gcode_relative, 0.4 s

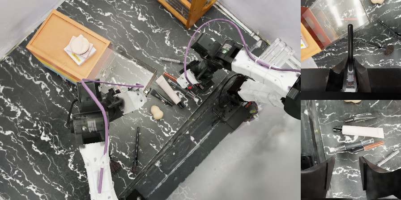R 153 -202 88, 9 64 -76, 100 -8 6, 56. L 266 82 289, 11 -44 -89, -93 27 -25, 10. Camera 46 119 1264, 14 -15 -98, -71 -70 0

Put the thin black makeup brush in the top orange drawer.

T1 G91 G1 X0.0 Y0.0 Z0.0 A0.0 B0.0 C0.0 S56.1
T2 G91 G1 X12.1 Y-47.5 Z6.5 A-0.9 B-5.9 C-15.4 S0.0
